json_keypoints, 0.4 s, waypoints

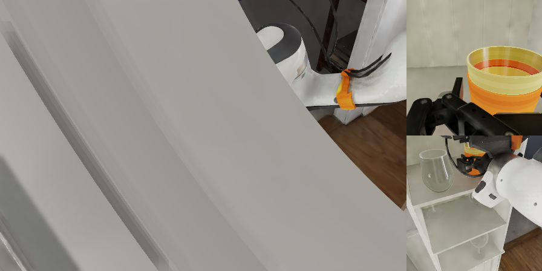R 649 90 310, 94 -32 -10, -32 -95 0, 88. Camera 76 670 931, 39 -50 -77, -78 -62 0
{"arm": {"points": [536.3, 128.3, 323.0, 666.6, 141.0, 310.7, 632.1, 39.1, 310.3]}}

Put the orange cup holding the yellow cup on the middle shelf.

{"arm": {"points": [536.3, 128.3, 323.0, 660.2, 122.3, 310.7, 638.4, 57.9, 310.4]}}
